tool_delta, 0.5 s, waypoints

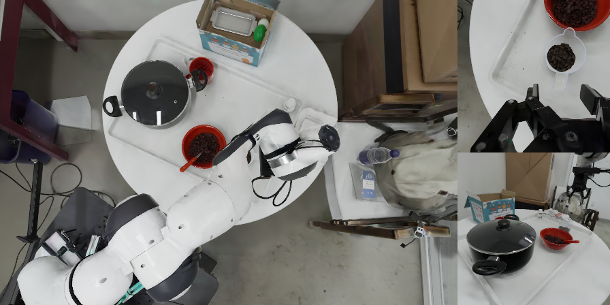R 120 1173 157, -36 93 -3, -3 2 100, 59. Camera 1358, 0 99 15, 100 0 0

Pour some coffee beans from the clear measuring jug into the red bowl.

R468510545491510515499
